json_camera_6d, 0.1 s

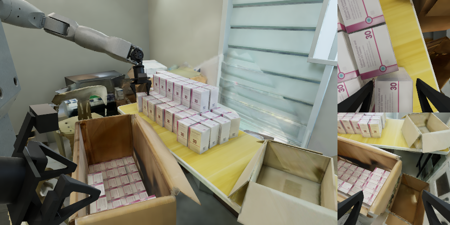R -145 111 336, 61 25 75, 69 30 -66, 89. L -144 -92 1107, 11 99 4, -95 12 -27, 63. Camera 457, 0 -91 -40
{"right": {"position": [-0.145, 0.111, 0.336], "rotation": [0.392, -0.920, -0.011, 0.690, 0.302, -0.658], "gripper": 0.089}, "left": {"position": [-0.144, -0.092, 1.107], "rotation": [0.277, 0.011, -0.961, -0.954, 0.122, -0.273], "gripper": 0.063}}

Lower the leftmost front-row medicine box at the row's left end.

{"right": {"position": [-0.145, 0.111, 0.336], "rotation": [0.392, -0.920, -0.012, 0.690, 0.302, -0.658], "gripper": 0.089}, "left": {"position": [-0.144, -0.092, 1.107], "rotation": [0.277, 0.011, -0.961, -0.954, 0.121, -0.273], "gripper": 0.064}}
